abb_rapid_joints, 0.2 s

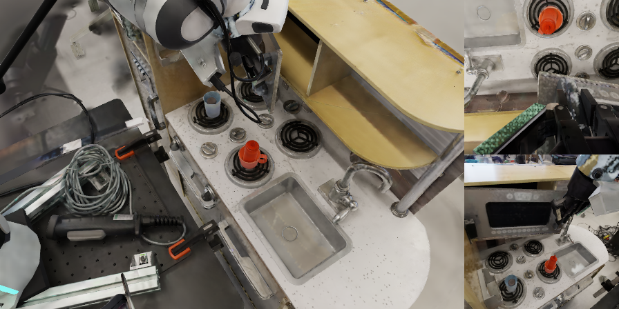R joints 13 11 -6 -137 -7 164 14, 567 63 323, 27 -1 -96, 2 100 -1, 22. Camera 266 -373 883, 26 46 -85, 87 -50 0
MoveAbsJ [12.7,11.0,-6.3,-137.1,-7.4,164.1,14.4], vmax, fine, tool0;
g_MoveTo 22.2;

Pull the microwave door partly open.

MoveAbsJ [13.5,9.8,-6.6,-138.2,-8.0,163.0,16.5], vmax, fine, tool0;
g_MoveTo 0.0;
